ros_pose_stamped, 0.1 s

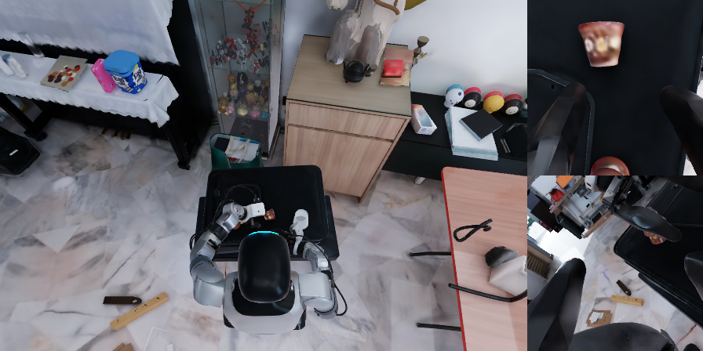R 228 -34 816, 42 89 -17, 69 -44 -58, 69. L 328 23 776, 19 -49 -85, -98 -18 -12, 50. Camera -134 -16 1846, 53 1 -85, -1 -100 -2
right_pose: {position: {x: 0.2280, y: -0.0341, z: 0.8161}, orientation: {x: -0.741, y: -0.191, z: -0.411, w: 0.496}}
right_gripper: {position: 0.0694}
left_pose: {position: {x: 0.3283, y: 0.0227, z: 0.7757}, orientation: {x: 0.731, y: -0.625, z: 0.241, w: 0.128}}
left_gripper: {position: 0.0504}

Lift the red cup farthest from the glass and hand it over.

right_pose: {position: {x: 0.2296, y: -0.0341, z: 0.8210}, orientation: {x: -0.735, y: -0.191, z: -0.416, w: 0.499}}
left_pose: {position: {x: 0.3340, y: 0.0181, z: 0.7851}, orientation: {x: 0.727, y: -0.623, z: 0.256, w: 0.132}}
left_gripper: {position: 0.0497}
